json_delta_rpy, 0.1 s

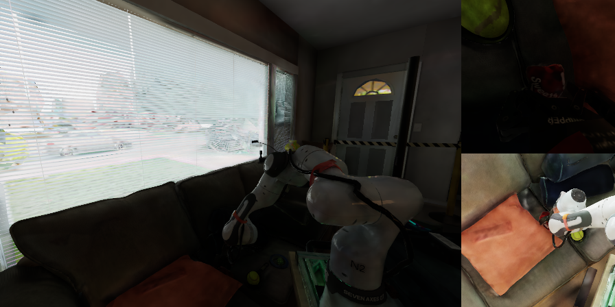R 424 -392 42, 27 19 -94, 63 71 32, 88. Camera 245 458 833, 15 -97 -17, -99 -15 -1

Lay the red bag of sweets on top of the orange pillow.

{"arm": {"position": {"x": 0.7, "y": 0.7, "z": -2.4}}}
